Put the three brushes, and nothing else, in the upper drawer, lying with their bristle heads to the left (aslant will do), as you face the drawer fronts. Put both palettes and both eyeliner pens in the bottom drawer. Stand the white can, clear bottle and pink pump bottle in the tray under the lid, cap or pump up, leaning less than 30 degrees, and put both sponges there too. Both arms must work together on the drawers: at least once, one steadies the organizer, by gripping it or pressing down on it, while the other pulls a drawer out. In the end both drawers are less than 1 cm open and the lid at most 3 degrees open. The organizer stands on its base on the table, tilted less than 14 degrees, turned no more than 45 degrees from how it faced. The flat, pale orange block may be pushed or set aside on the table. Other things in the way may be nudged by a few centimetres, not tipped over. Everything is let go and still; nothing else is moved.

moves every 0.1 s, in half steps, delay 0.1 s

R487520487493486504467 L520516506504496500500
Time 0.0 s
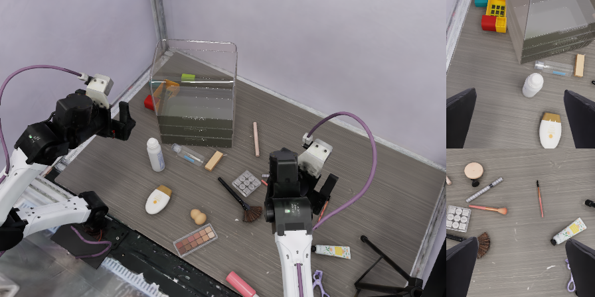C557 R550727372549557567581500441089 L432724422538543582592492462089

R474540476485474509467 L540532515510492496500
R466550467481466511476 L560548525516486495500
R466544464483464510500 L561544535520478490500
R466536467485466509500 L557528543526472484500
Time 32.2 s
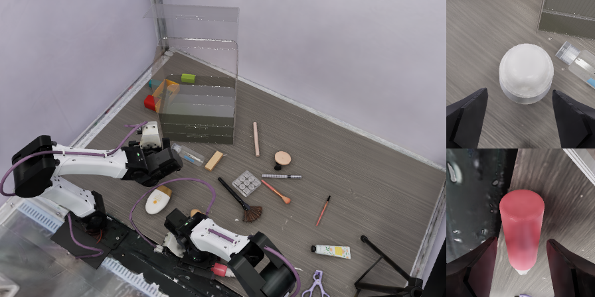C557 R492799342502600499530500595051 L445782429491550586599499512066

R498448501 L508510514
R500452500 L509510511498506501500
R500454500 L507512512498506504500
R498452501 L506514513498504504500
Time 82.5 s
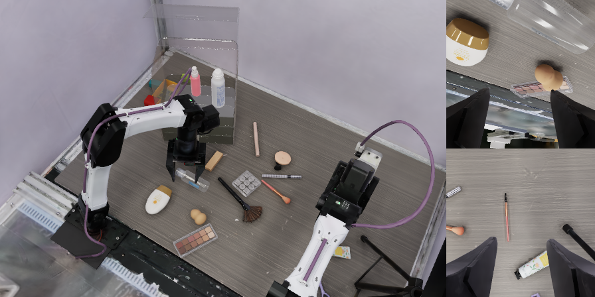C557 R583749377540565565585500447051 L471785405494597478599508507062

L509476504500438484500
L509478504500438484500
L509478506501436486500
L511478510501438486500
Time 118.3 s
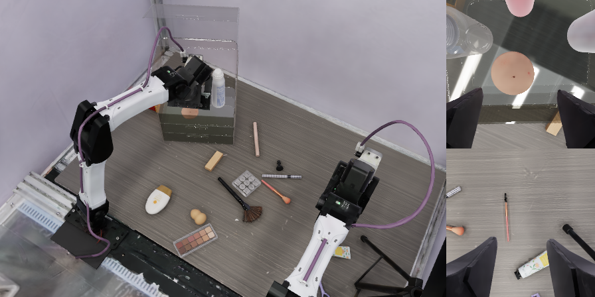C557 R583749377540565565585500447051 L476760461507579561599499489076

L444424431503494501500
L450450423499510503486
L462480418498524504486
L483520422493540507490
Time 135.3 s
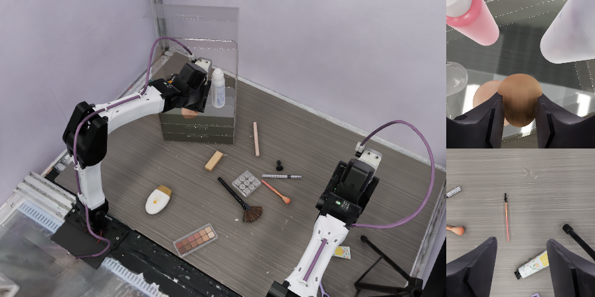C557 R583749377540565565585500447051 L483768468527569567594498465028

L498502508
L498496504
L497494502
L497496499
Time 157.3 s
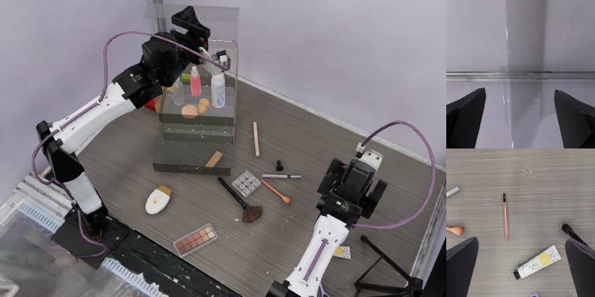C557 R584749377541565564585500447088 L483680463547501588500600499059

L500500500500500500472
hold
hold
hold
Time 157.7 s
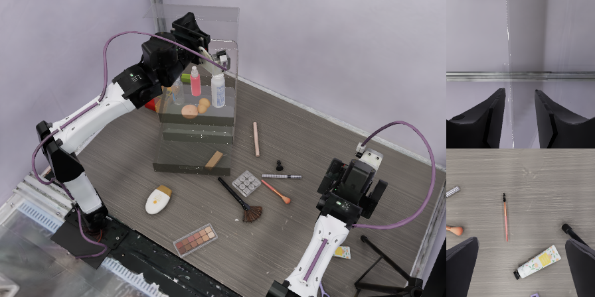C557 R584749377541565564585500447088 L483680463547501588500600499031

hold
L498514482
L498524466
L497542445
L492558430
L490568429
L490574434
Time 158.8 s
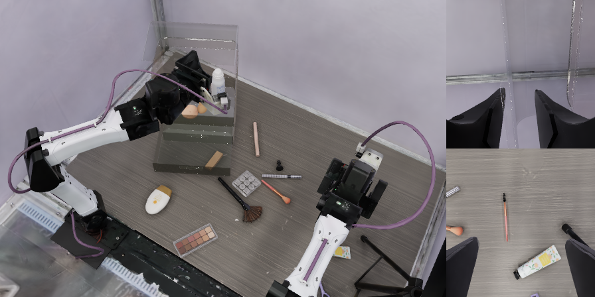C557 R584749377541565564585500447088 L484702446549506587492600497031

L473550456504492484500
L473550460503494482500
L474552469505494481518
L477554474505494481518
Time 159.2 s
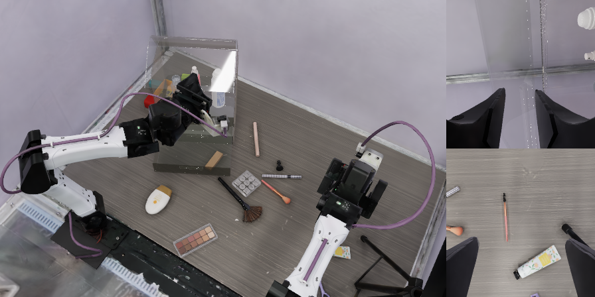C557 R584749377541565564585500447088 L483714440549507587491600497035

L479558485505494481524
L482558490503494482512
L484556500503496482519
L489560509503496482512
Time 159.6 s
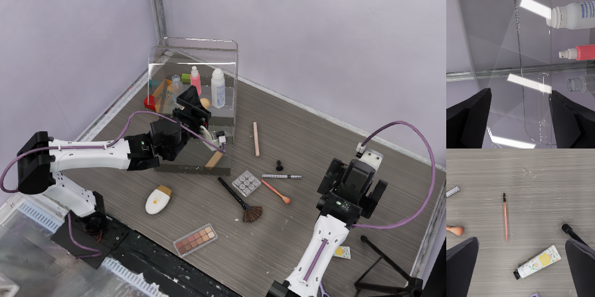C557 R584749377541565564585500447088 L482727439548506587492600498062

L494564520504496484519
L498572527503496486512
L497560530503498486515
L498542524502500485508
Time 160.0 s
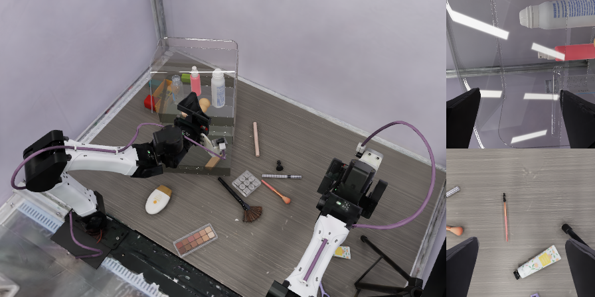C557 R584749377541565564585500447088 L481740442546506589493600497083

L498526520504502484506
L499520517504502484500
L500522516503502486500
L500524516503502486500
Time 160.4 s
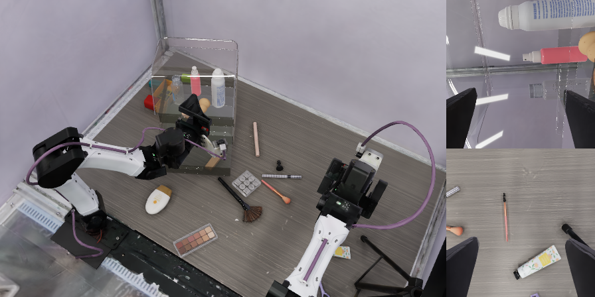C557 R584749377541565564585500447088 L481746446546505589495600498089

L498528513503504489500
L499530510503504489500
L497520507501502490500
L496516500503502489500
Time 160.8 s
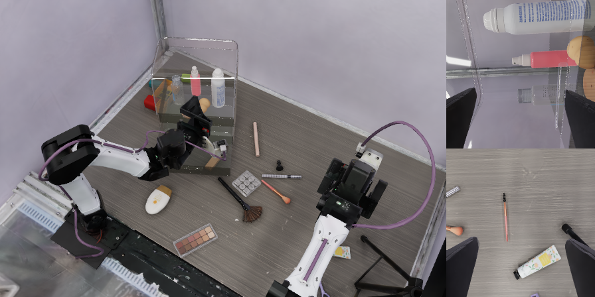C557 R584749377541565564585500447088 L482751449546504589495600498089

L495512496503502489500
L494514494503502489500
L494514494502500492500
L493510488500500493500
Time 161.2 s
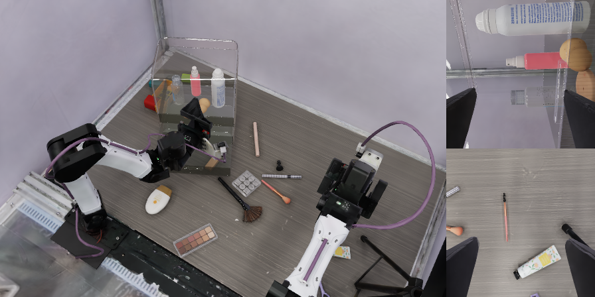C557 R584749377541565564585500447088 L482754449547503588496600498089

L492506484500500493500
L492508479501500495500
L490510480
L491508482
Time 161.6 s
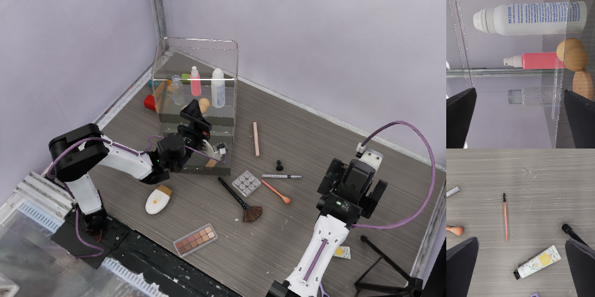C557 R584749377541565564585500447088 L482754448547502588498600499089

L490506487
L490506492
L490506492
L490508492
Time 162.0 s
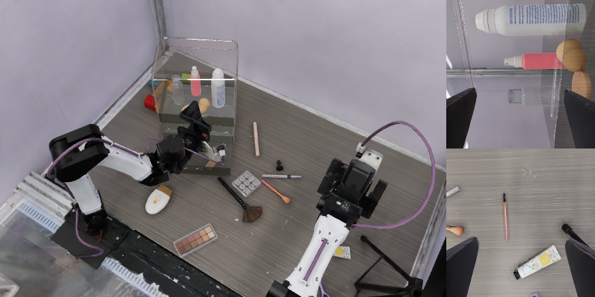C557 R584749377541565564585500447088 L482754447548501588499600499089

L490508492
L493506493
L497502495
hold
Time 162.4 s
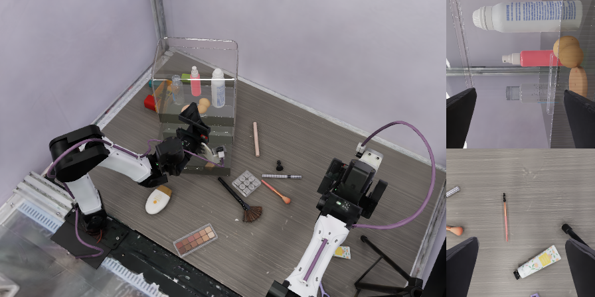C557 R584749377541565564585500447088 L481755446547501588499600499089

hold
hold
hold
hold
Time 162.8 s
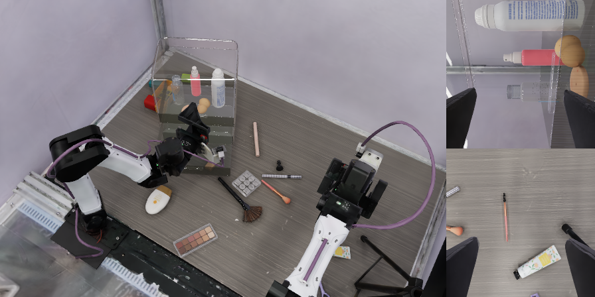C557 R584749377541565564585500447088 L481755446547501589499600500089

R475514506496488500460 L496500482496500498500
R450528514494476501460 L490500464494500494500
R427542519489464502460 L472494461490496483500
R409556520487456501475 L451480469485490472500
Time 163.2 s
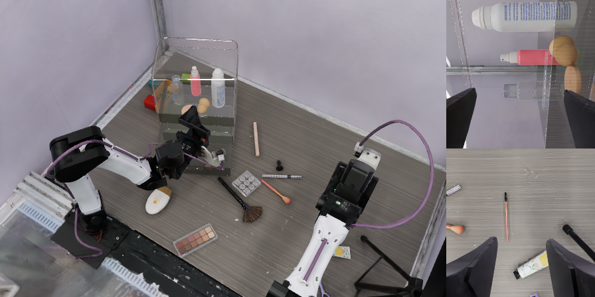C557 R580751378536566566588499452046 L481757441548502588500600497089

R422546517488462500480 L447472486485486472500
R423544516490462499491 L444474492480484468500
R423540516492462498500 L444486492477486470500
R431540514492466498500 L451498492478490476500
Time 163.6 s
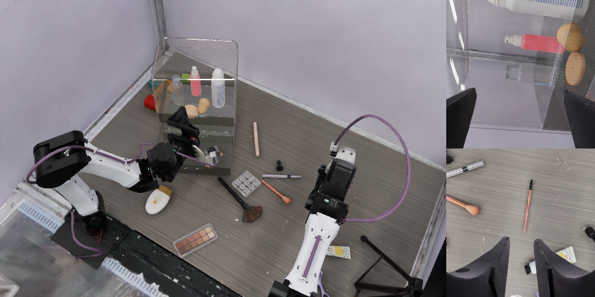C557 R569757381524570567595497470026 L473751440542501591518598491089

R424544514490462499500 L445498491477490474500
R423546516491460496500 L444500489474488473500
R431544514492464498500 L450504491476490480500
R425554515489462497500 L445502491475490478500
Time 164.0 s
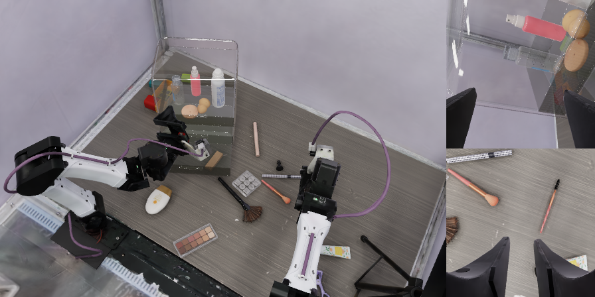C557 R558762384512572568599495488026 L466748438538503592533593483089

R423554516487462498500 L445504491472490477500
R431548514489466497500 L451506492474490481500
R424552514489464497500 L448500492473490479500
R423554512488462496500 L445496494471488476500
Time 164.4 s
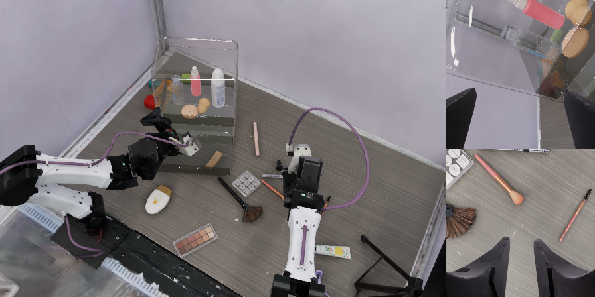C557 R549768387502575566600493505026 L460748436537509593545586474089

R431550509491466496500 L449492496475488478500
R425552511490462495500 L445486494473488474500
R425554511490462495500 L444490492471490476500
R431546509491466494500 L449494494471492480500
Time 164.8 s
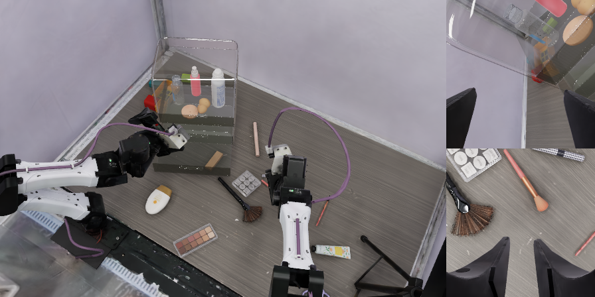C557 R538774389493578562597491522026 L452746435532515593557575468089

R428548509490464495500 L443492490469492477500
R432546508491466494500 L441492487464494472500
R434542510492466495500 L434492484461496470500
R435538509494468494500 L429490480459496467500
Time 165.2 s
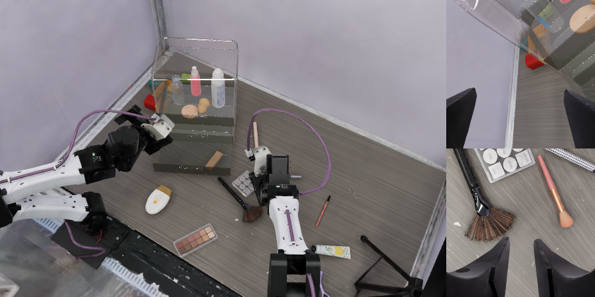C557 R529781391486582556592490538026 L443743435530522593570561463089

R441530510495470496500 L431494474454498467500
R446522512498472497500 L436502471452502468500
R450518514500474496500 L439504469451506469500
R453512515501476497500 L445506463450510467500
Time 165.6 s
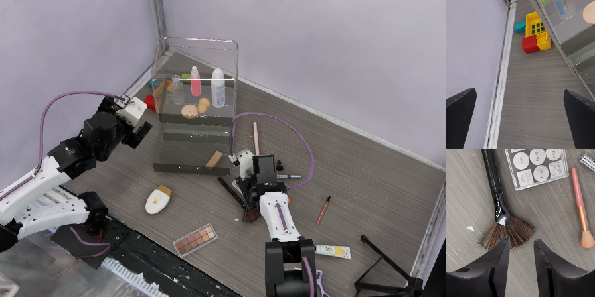C557 R522787391481584550586489550026 L430739435528532590582540460089

R463504513502482499500 L473508463461514475500
R470500512502486499500 L488504461464520475500
R474500511502488499500 L500502458469524477500
R473500509502488499500 L490496464470518478500
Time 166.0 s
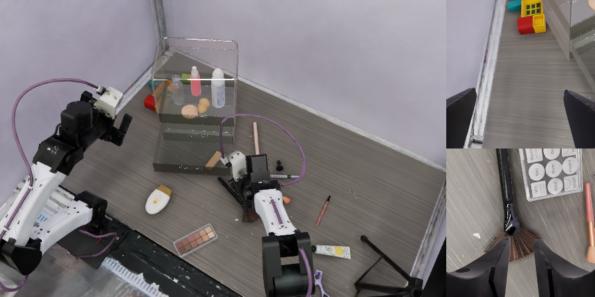C557 R518788393479584549582488556026 L422739432531542585587522457089

R475500508500490500500 L496494470478516483500
R478500506500490500500 L509496469482522485500
R478500506500492500500 L511496472484524486500
R479500504500492500500 L502492476485518488500
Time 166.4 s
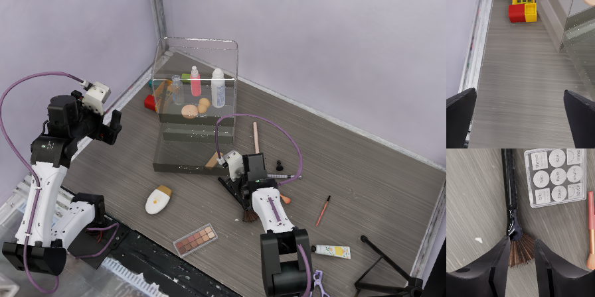C557 R517789393478585548581488558026 L418739430535548580589509455089

R477500505500492500500 L501488478488516488500
R477500505500492500500 L506488475489520490500
R480500505500492500500 L506488475489518490500
R482500504500492500500 L505488478493516493500
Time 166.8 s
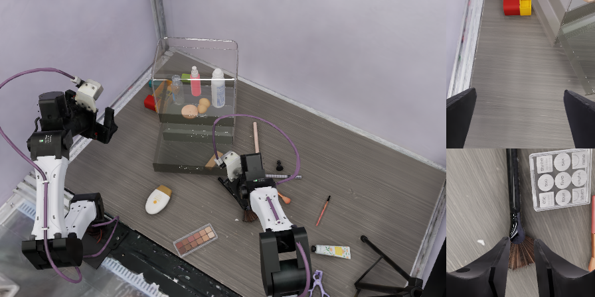C557 R515789394477585548579488560026 L415738430538551577589502455089

R484498505501494502500 L514490480497516495500
R486496504 L518492480498516497500
R486494504 L516490481501514497500
R485496502 L514488484502510499500
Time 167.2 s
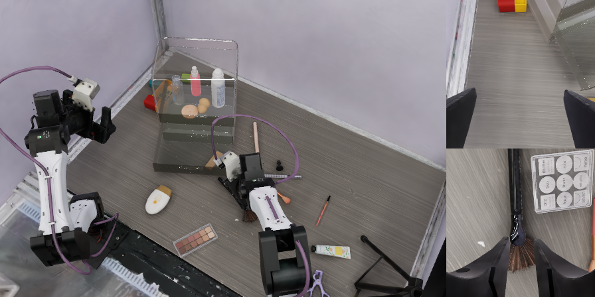C557 R515790394477585547579487560026 L416739429542552575588499452089

R487496501 L511488487502510499500
R491498501 L507488489503508501500
R496500500 L506492491
L502498496
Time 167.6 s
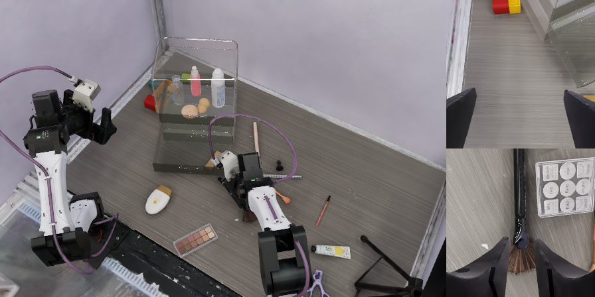C557 R513789394475585548578488562026 L417737428544551574586500449089

hold
hold
hold
hold
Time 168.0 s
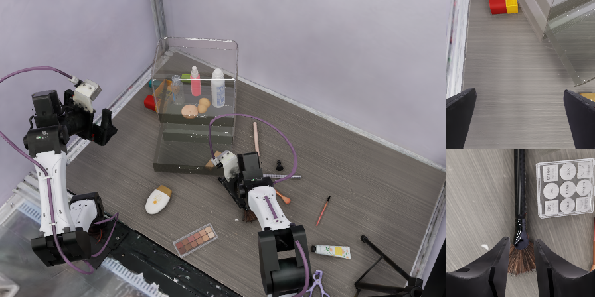C557 R513789394475585547578488562026 L417737427545551573585499448089

R499518503
R497534507
R497538507500502500500
R497542502
R499540498
R499542494
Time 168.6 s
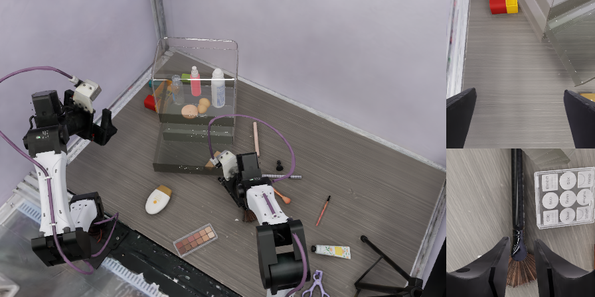C557 R512793397475584549577487562026 L417737427545551573585499448089

R502544492495504499500
R502536487495504499500
R504534488495504499500
R504532488495504499500
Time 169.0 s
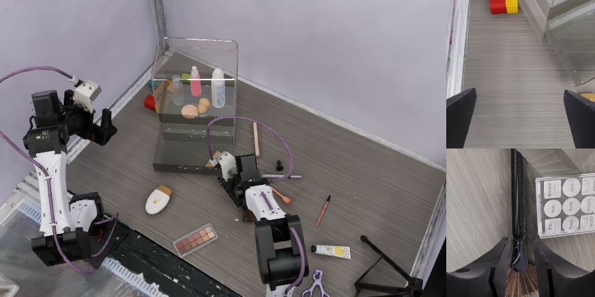C557 R511796398475584549577487562026 L417737427545551573585499448089

R505532485495504499500
R505536485495504499500
R505534485495504499500
R505530485495504499500
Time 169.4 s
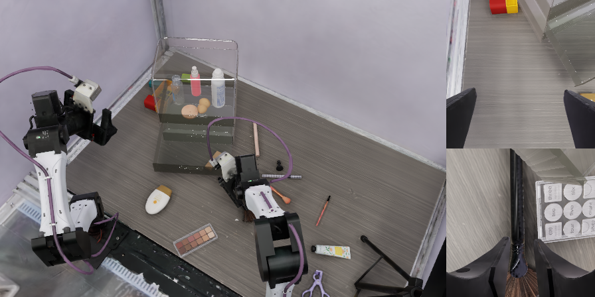C557 R511798399475583549577487562026 L417737427545551573585499448089

R506526482495504499500
R506522480495504499500
R506520480495504499500
R506520480495504499500
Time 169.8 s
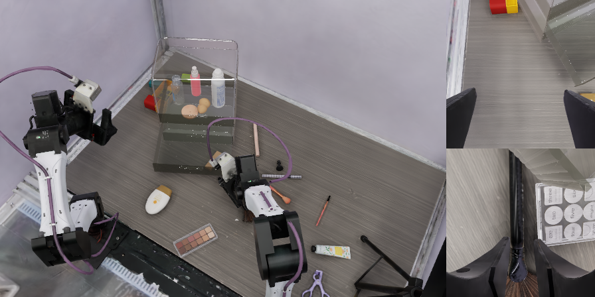C557 R511798399475583549577487562026 L417737427545551573585500448089

R506520480495504499500
R506516482495504499500
R504508491
hold
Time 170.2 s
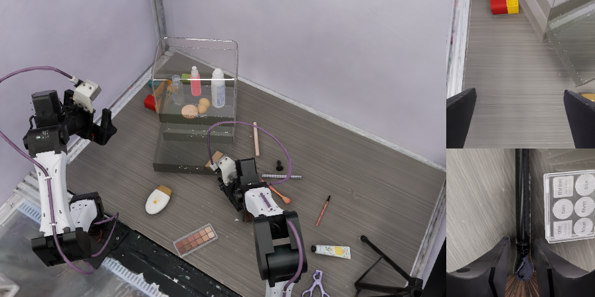C557 R512801397475585547578488562026 L417737427545551573585500448089

hold
hold
R502498499500500500475
R502498499500500500475
